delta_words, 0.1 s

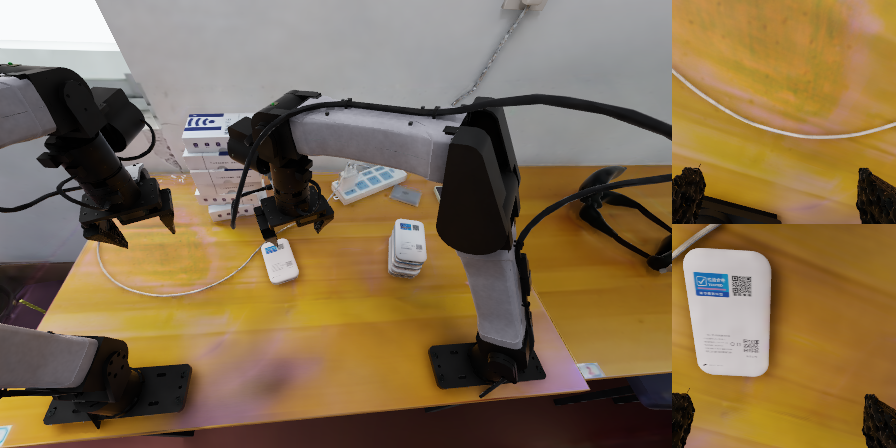R -54 449 327, 0 100 0, 91 0 42, 85. L -309 412 290, 1 100 -3, 90 0 43, 76. Camera 553, 4 78 62, 100 -6 0

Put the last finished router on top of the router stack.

R left 31 down 17 near 2 cw 2 tipright 1 open 1 L left 2 up 20 near 7 tipaway 1 cw 3 open 1
